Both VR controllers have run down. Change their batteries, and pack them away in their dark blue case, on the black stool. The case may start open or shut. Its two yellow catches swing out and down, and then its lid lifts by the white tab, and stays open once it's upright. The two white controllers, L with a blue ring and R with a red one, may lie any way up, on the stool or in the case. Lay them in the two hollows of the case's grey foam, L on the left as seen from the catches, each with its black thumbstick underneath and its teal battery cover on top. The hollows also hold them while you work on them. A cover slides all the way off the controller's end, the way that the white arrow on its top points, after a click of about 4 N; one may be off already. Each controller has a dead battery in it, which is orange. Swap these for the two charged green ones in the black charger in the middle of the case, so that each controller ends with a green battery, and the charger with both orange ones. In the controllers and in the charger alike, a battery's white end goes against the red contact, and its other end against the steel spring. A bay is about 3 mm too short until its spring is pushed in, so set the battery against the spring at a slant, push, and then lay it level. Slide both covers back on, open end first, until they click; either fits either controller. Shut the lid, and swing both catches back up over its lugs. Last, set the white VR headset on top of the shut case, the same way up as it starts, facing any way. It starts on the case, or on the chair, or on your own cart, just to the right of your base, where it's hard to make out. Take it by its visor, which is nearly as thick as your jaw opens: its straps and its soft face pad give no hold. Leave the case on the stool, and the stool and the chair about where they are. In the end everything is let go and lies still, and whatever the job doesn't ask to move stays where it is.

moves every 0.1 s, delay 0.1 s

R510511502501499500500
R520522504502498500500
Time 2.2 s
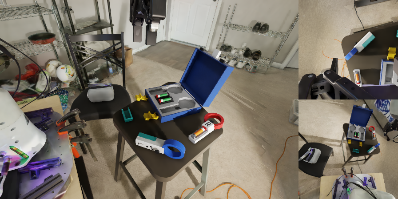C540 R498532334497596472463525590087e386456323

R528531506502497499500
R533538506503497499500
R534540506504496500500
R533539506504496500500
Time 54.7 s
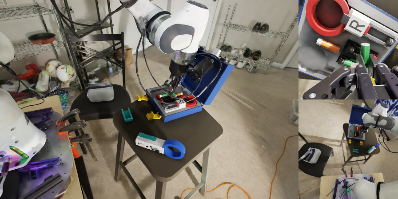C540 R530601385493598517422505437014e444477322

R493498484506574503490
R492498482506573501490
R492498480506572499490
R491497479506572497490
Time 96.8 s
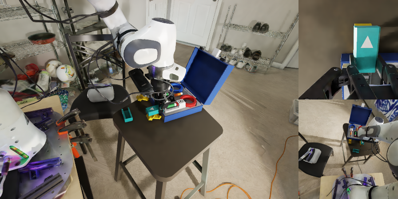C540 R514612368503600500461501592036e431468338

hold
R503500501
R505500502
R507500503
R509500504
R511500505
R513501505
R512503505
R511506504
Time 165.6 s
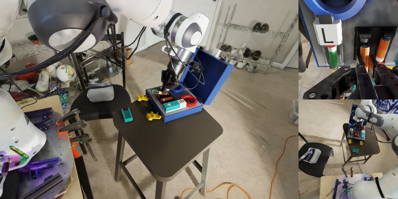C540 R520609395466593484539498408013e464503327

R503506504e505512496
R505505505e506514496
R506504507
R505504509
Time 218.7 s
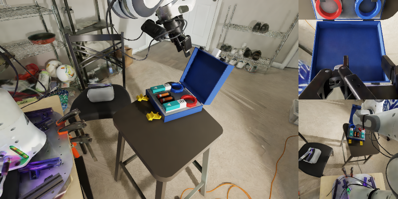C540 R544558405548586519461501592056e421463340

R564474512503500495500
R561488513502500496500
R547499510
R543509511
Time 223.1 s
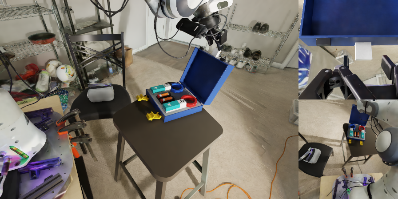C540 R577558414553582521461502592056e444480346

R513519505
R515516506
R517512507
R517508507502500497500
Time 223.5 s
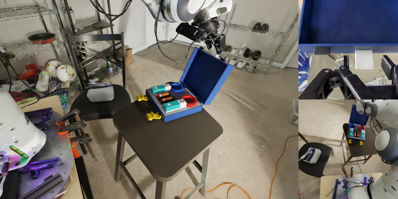C540 R577563414552583521461502592056e445481347

R517507507502500497500
R515504506502500497500
R515502506502500497500
R514500506501500497500
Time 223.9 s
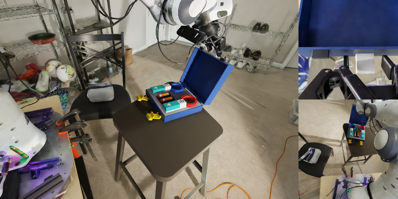C540 R578565415551583521461501592056e446483347

R513499505501500497500
R512500505501500497460
R512500504501500497460
R511501504501500497460
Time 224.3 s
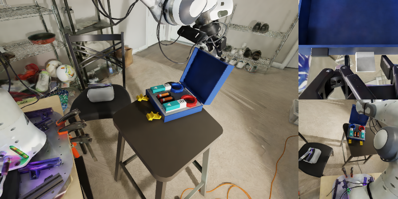C540 R579565415552583521461502592044e447484348

R508501503501500498460
R505501502501500499466
R504500500501500499469
R504500500501500499469
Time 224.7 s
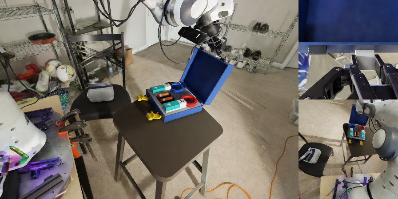C540 R581565416553582521461502592031e447484348

R504500500501500499469
R504500500
R504500500
R504500500
R504500500
R496497497500500501490
R489494494500500502490
R478490489499500504490
R468487485498500507490
R455484479497500509490
R443481474496500512490
R447483476497500511490
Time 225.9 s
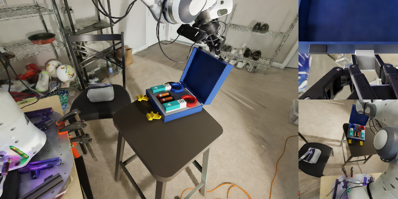C540 R576563414550584519461502592031e444481347

R442486474496500511490
R439489473496499511490
R446491476497499510490
R443494475497499511490
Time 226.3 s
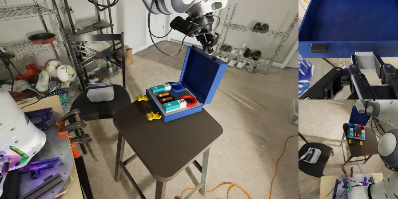C540 R565561410544588516462502593031e438474344

R439497473496498511490
R446499476497498510490
R442503474496497511490
R439506473496497512490
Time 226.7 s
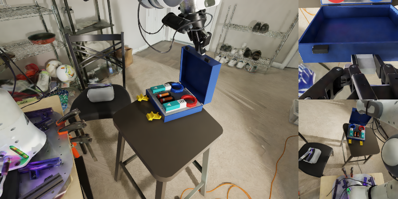C540 R556560406539591513463502593031e431469342

R445507476496497511490
R442511474496497511490
R440516473496497512490
R446515475496497511490
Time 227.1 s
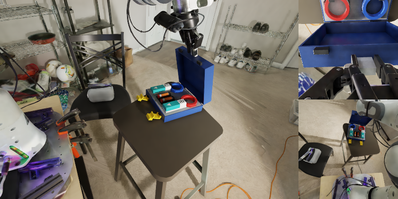C540 R546562402533594511464502593031e426466340

R443520474496496512490
R441525473495496513490
R448523476496496511490
R447529476496495512490
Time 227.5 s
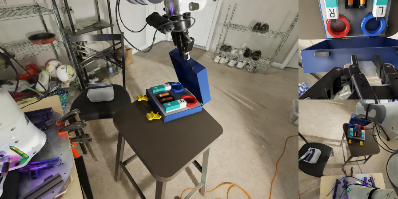C540 R536565397526596508465502594031e421463339

R445533475496495513490
R451531478496495512490
R451537478496495512490
R451542478496496513490
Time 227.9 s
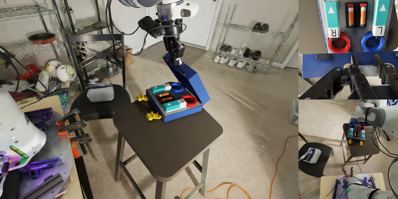C540 R527570393520598505464502593031e418462338

R457538480497496512490
R459543481497496512490
R462545482497496512490
R469539486498497510490
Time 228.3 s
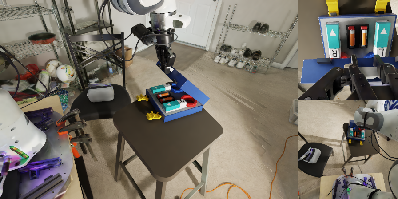C540 R517579389511599501463503593031e417461338

R472542487499497510490
R475544488499497510490
R480538491499497509490
R484539492499497509490
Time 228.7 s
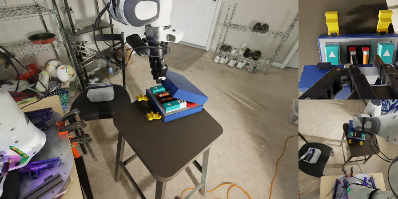C540 R510590386502600497463503593031e419462339

R487539494500497508490
R493529496500497506490
R495529497500497505490
R498526498500497505490
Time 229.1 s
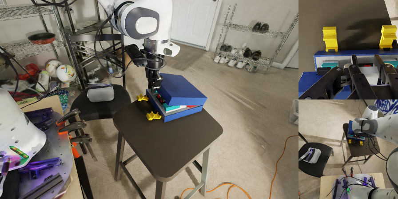C540 R505599384495600495463503593031e424465340

R501520499501497503490
R503516500501497502490
R504512501501497501490
R506510501501497501490
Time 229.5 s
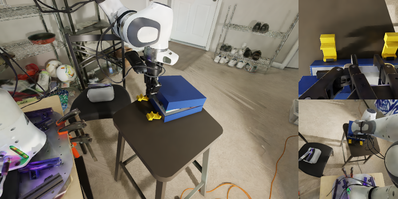C540 R503605383491599494463502593031e428467341

R506509502501497501490
R506509502501497501490
R507509502501497501490
R508506502501497500490
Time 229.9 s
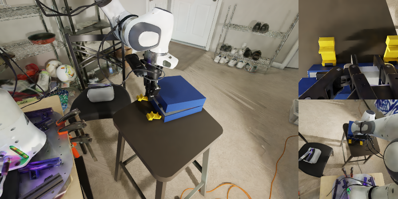C540 R502609382488599493463502593031e430468341

R508505502501497500490
R508505502501497500490
R509503503501497499490
R508504503501497500490
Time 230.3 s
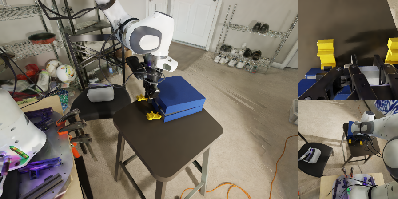C540 R502611382487599493463502593031e432469342

R508505503501497500490
R509503503501497500490
R509501503501497499490
R509498503501497499490
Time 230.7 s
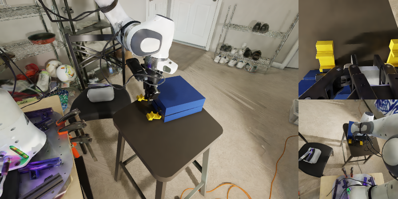C540 R502613382486599492463502593031e433470342

R510496503502497498490
R510495503502498498490
R510495503502498498490
R510495503502498498490
R510495503502498498490
R510495503502498498490
R505498502501499499490
R500500500500500500490
R500500500500500500521
R500500500500500500521
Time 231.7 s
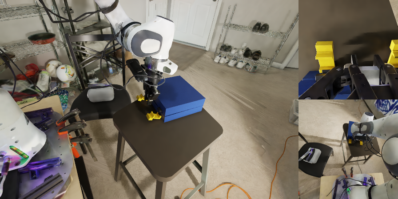C540 R502614382486599492463502593031e434471342

R500499500500500500521
R499499500500500500515
R497499500500500500506
R496500499
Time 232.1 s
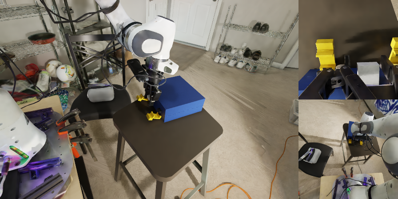C540 R503614382486599492463502593052e434471342

R496500499
R496500499
R496500499
R496500499
R497499499
R498499499
R486496492
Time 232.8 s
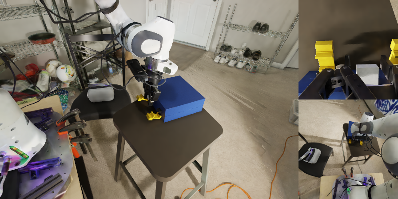C540 R502614382485599492463502593052e433470342

R474493485
R469493474502499495500
R469492465505499490500
R478493454508499483500
